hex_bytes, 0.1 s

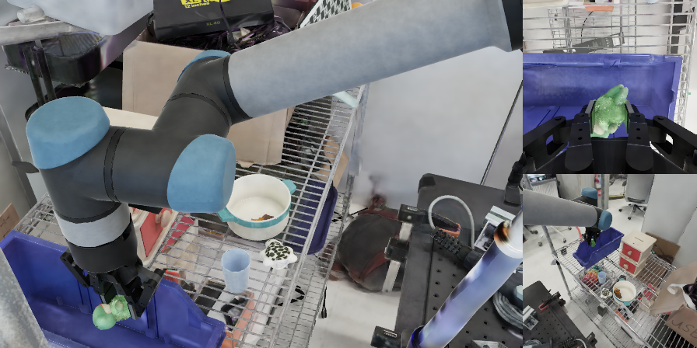R -183 589 400, 1 100 0, 94 -1 -34, 31. Camera 741, 0 67 74, 100 0 0

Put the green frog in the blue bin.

7F97FC8E6804806800FFC
